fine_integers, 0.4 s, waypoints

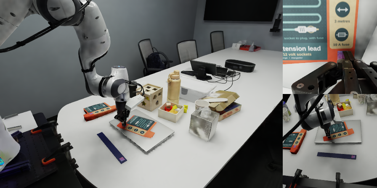R 547 21 48, 1 -1 -100, -94 -33 0, 4. Camera 123 -661 629, 57 69 -44, 77 -64 -2
54727,2099,4773,25586,-18136,227,356

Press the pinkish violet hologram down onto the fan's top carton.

55419,2304,3173,25677,-18161,393,390
